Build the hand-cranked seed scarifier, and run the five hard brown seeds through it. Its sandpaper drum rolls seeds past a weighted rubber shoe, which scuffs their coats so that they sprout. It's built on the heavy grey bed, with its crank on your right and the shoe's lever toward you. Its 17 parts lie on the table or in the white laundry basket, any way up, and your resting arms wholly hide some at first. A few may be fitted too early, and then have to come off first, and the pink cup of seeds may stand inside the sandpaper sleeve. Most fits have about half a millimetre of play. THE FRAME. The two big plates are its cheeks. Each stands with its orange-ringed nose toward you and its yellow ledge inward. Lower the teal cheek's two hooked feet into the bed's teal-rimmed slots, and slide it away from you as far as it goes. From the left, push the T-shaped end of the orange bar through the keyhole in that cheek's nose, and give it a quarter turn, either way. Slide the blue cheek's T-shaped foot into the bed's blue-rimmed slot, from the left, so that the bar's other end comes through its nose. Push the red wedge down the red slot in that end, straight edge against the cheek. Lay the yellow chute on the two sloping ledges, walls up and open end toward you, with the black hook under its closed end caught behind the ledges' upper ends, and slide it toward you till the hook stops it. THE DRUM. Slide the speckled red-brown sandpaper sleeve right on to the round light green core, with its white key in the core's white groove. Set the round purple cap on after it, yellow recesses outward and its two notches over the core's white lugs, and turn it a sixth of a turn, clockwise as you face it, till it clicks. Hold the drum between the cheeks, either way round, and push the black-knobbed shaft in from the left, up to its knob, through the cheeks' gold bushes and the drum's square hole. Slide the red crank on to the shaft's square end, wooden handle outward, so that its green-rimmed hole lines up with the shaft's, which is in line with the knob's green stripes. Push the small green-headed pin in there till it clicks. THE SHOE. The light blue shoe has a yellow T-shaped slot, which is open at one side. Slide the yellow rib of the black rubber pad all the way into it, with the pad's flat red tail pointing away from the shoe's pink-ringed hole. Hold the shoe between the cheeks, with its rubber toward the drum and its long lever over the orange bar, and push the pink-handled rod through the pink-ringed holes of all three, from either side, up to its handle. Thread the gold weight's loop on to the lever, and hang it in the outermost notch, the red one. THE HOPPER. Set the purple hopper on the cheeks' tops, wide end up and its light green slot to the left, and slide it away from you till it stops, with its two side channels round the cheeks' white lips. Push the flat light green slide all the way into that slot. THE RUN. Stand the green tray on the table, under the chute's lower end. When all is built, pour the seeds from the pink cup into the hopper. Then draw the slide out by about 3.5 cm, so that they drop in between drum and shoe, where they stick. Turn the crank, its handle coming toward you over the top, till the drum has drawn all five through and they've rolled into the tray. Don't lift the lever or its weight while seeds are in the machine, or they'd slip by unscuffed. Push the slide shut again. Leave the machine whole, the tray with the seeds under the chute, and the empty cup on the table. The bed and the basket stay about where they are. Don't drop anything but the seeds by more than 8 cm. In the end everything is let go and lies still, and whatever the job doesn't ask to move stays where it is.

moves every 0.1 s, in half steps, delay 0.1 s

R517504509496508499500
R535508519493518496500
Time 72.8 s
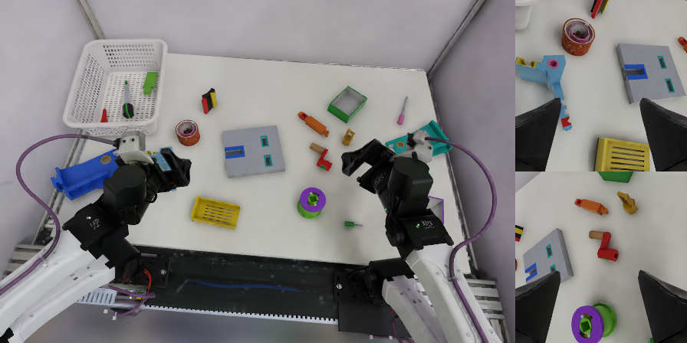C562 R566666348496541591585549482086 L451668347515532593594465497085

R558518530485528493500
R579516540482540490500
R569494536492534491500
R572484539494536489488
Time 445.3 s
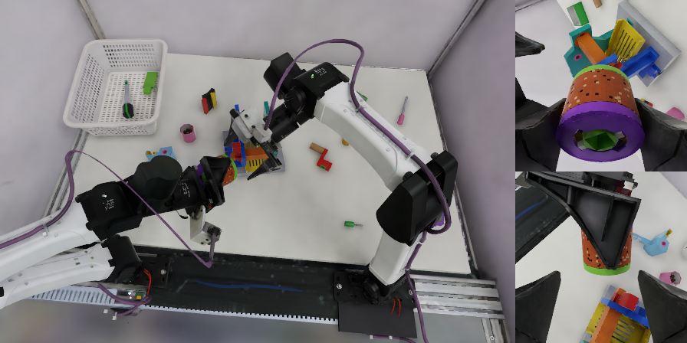C562 R487646333423547457441473576085 L481659334572554543445583490068

R466516503508504503500
R465516504508504503500
R462514507510504504500
R463516508510504502500
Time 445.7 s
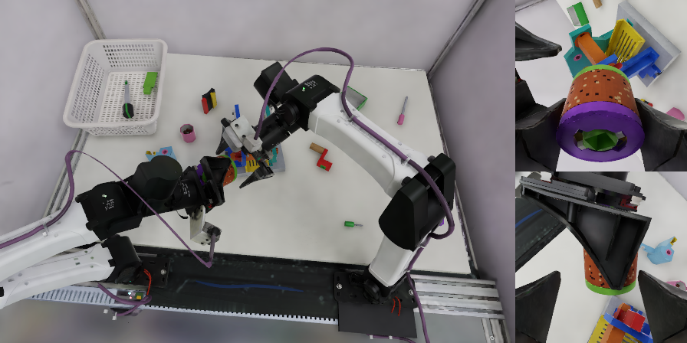C562 R483649330423546456441473576085 L481659334572554543444582490068

R469518511510506502500
R474512514511506500500
R479514518511506500500
R480512517511506500500
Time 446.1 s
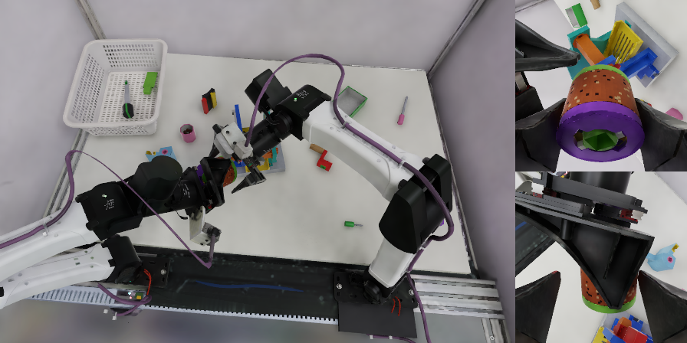C562 R480650329423546456441473576085 L481659334572555542444582489068

R480512514510506499500 L501496501
R484512515510506499500
R484510515510506499500 L501496501
R484512515510506499500
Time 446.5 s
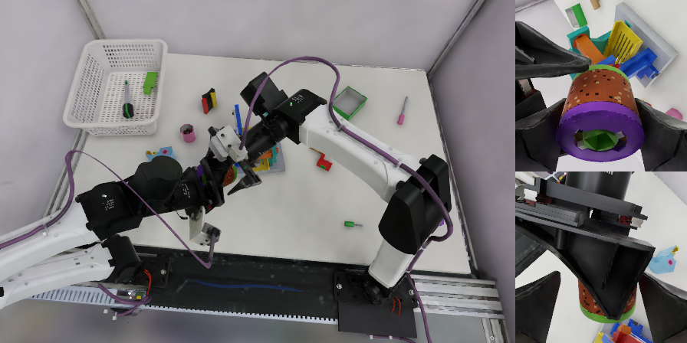C562 R477651328423546456441473576085 L481659334572555542444582489068

R486510517511506500500
R490508518511504500500
R493504518511504500500 L501496501
R494502520511504500500
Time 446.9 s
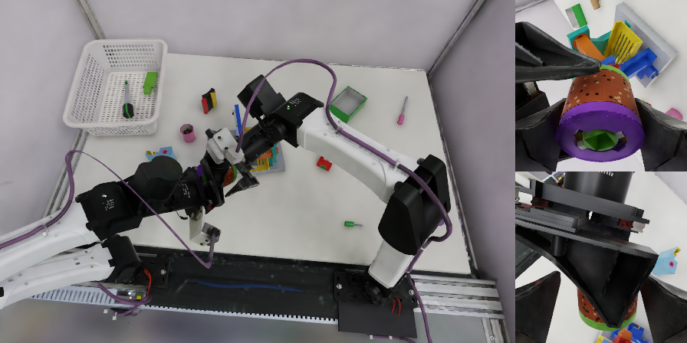C562 R476652327423546456441473576085 L481659334572555542444582489068

R494502520511504500500
R494502520511504500500 L500496503
R496502518508504500500 L500496503
R497502514508504500500 L500496503
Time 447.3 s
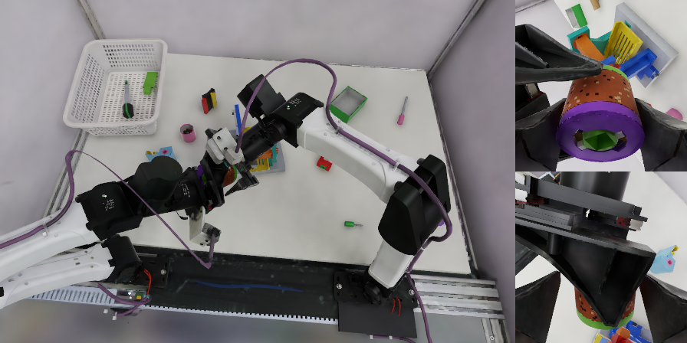C562 R476653328422547458442471576085 L481659334572555542444582489068

R497500508
R497500506
hold
hold
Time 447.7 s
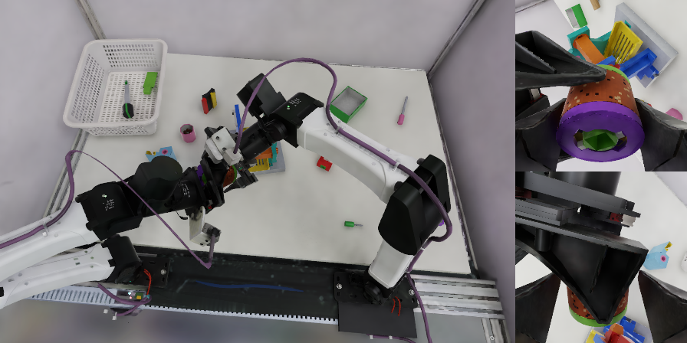C562 R476653330422548461443469576085 L481659334572555542444582489068

R501500496
R501500496
R501500496
hold
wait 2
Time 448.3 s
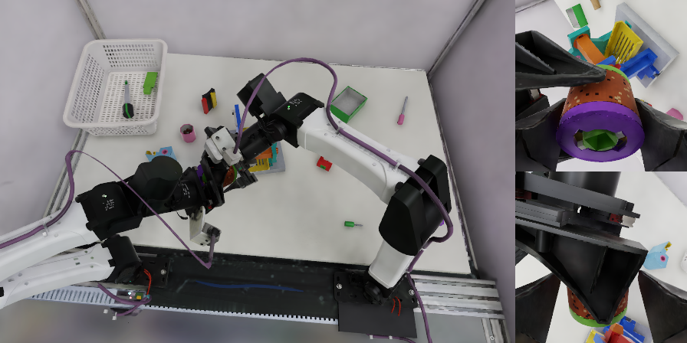C562 R476653330422548461443469576085 L481659334572555542444582489068

hold
hold
hold
hold
R499502499
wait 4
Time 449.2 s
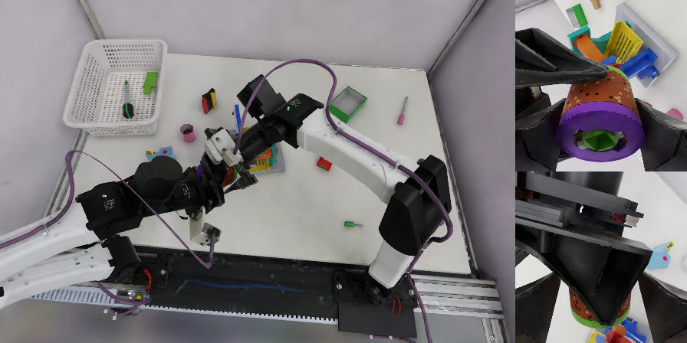C562 R476653330422548461443469576085 L481659334572555542444582489068

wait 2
R500500500501500501460
R500500500501500501460
R501500499501500501460
R500500500501500501460
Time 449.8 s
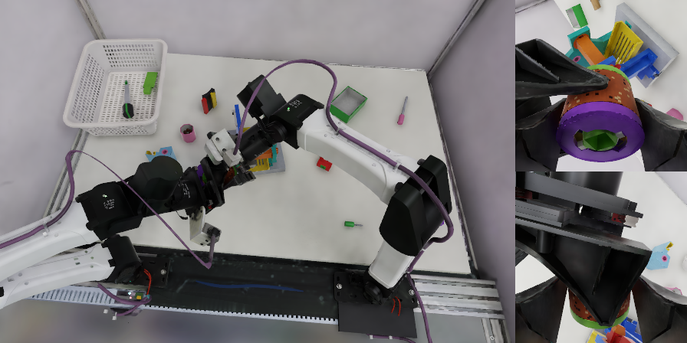C562 R476653330422548461443469576067 L481659334572555542444582489068

R500500500501500501460
R500500500501500501460
hold
hold
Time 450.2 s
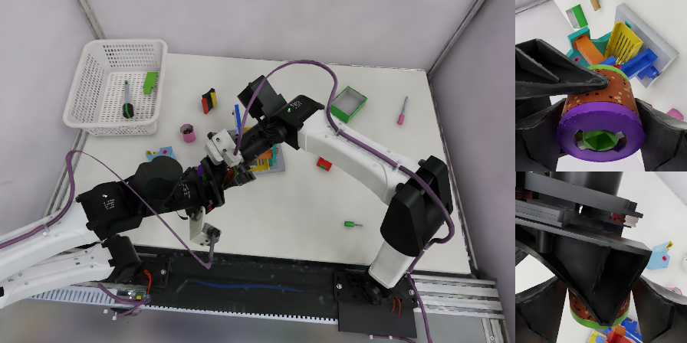C562 R476653330421548461444469576067 L481659334572555542444582490068

hold
hold
L500498500499500499518
L500498500499500499518
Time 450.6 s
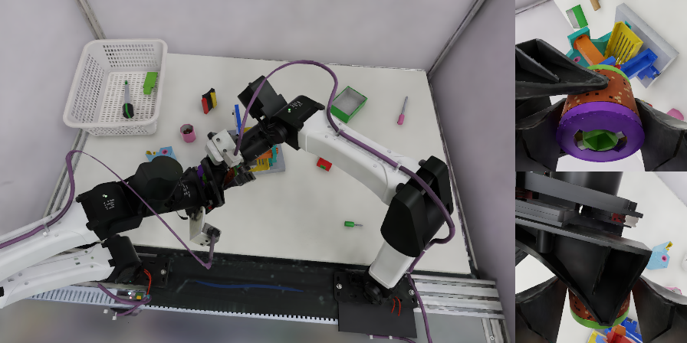C562 R476653330421548461444469576067 L481659334572555542444582490068

L500498500499500499517
R499496501 L496510499
R499496501 L496512499
R499496501 L496512499
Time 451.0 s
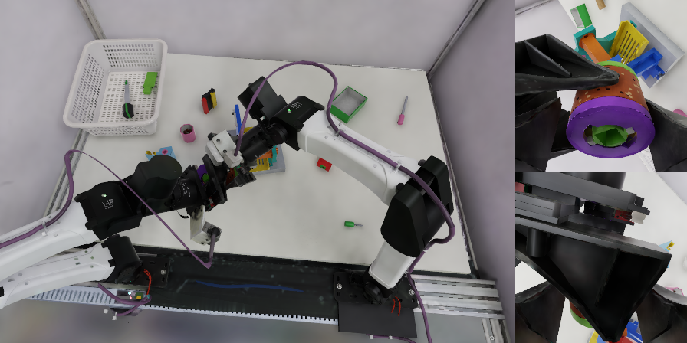C562 R476654329421548461443469576067 L482658334574553542445583491085

R499496501 L496512499
R499496501 L487506493
R499496501 L477502488
R499496501 L463492480497498506500
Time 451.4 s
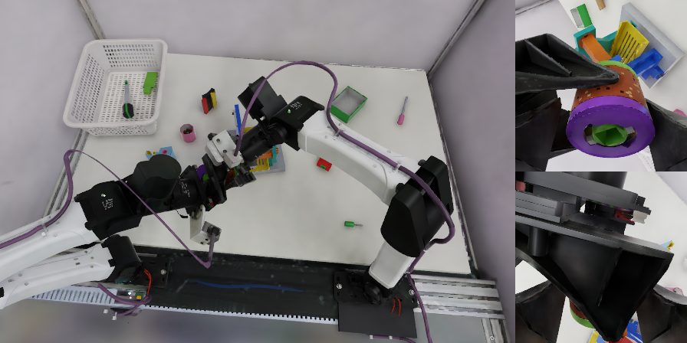C562 R476654329421548461443469576067 L481657334574553542446584491085

R499496501 L455486474496498507500
L449482471497500508500
L447480468496500510500
L451486473496500510500
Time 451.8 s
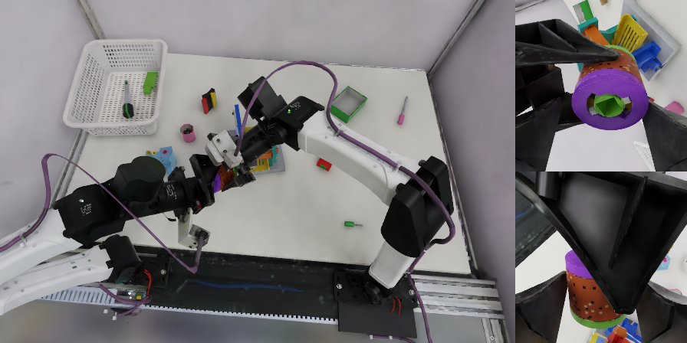C562 R476653329421547461443469576067 L474652330574551543447585490085

L459494476496502510500
L475508483494502511500
L483528489494502514500
L490532490493504515500
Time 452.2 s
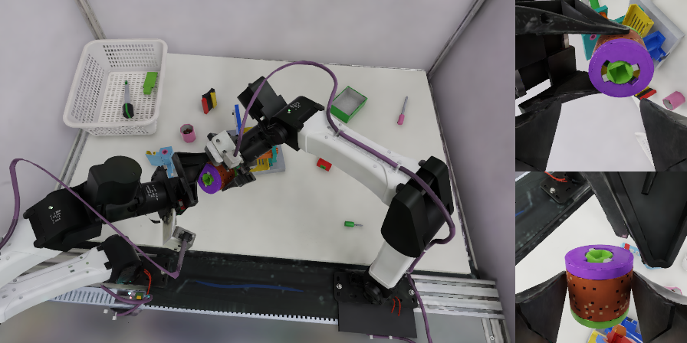C562 R476654330421548462444469576067 L470647328575549544450586491085

L492530491494502514500
L493528493496502513500
R500496500 L494524494497502511500
L493522496497502511500
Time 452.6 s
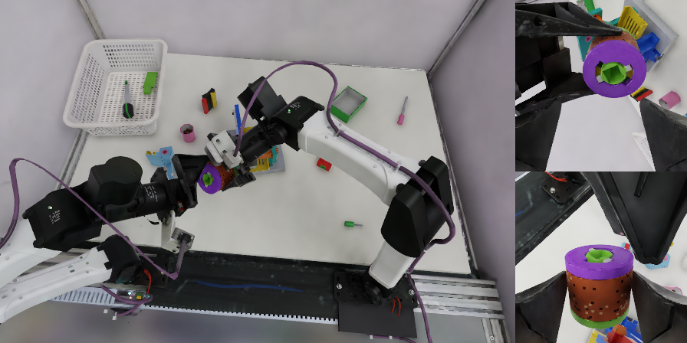C562 R476654329421548462443469576067 L470648327574551543448585490085

L494518497498502510500
L499512499499502507500
L500508500
L501504501
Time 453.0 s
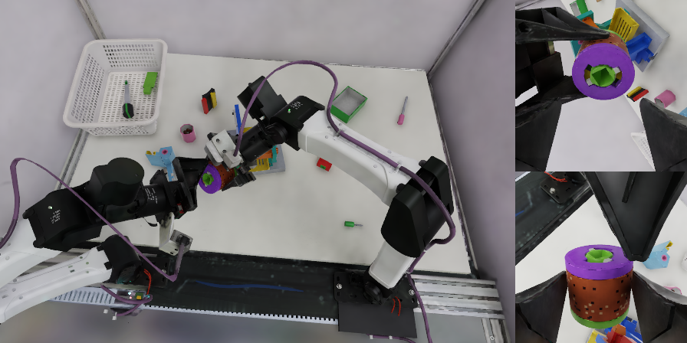C562 R476654330421548462444469576067 L469650327573555542444582489085

hold
hold
hold
R507480516506502503490
R517460531511504506490
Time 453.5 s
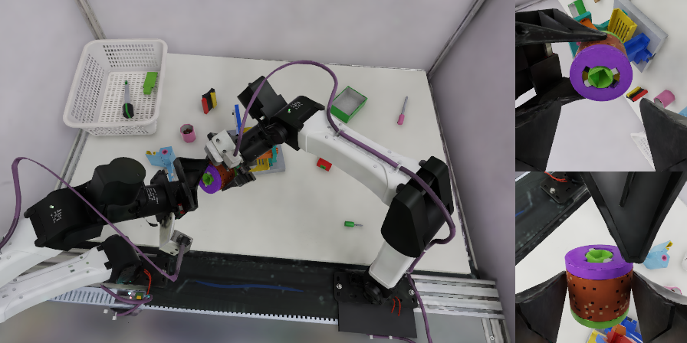C562 R476653329421548462443469576067 L469650327572555541444582490085

R531428551520506509490
R545406568528508512490
R557394570532510510490
R564392563534508509490
